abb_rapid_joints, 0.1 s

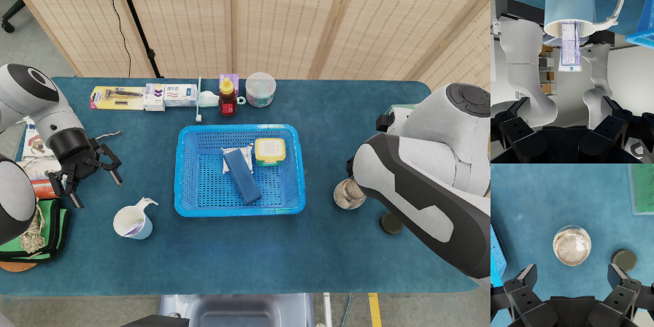R joints -1 -3 -3 -139 0 136 -43, 480 -280 182, 0 0 -100, -9 -100 0, 85. L joints 21 37 6 -96 -19 54 -55, 363 347 207, -74 -65 -17, 66 -75 0, 85. Camera 215 15 826, 39 2 -92, 10 -99 2
T_ROB_R: MoveAbsJ [-0.9,-2.8,-2.7,-138.8,-0.3,136.1,-43.1], vmax, fine, tool0;
T_ROB_R: g_MoveTo 84.7;
T_ROB_L: MoveAbsJ [21.3,37.0,6.4,-96.5,-19.1,53.7,-55.5], vmax, fine, tool0;
T_ROB_L: g_MoveTo 84.9;

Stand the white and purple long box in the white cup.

T_ROB_R: g_MoveTo 84.9;
T_ROB_L: MoveAbsJ [21.4,36.6,6.0,-96.9,-19.4,53.9,-55.7], vmax, fine, tool0;
T_ROB_L: g_MoveTo 85.0;
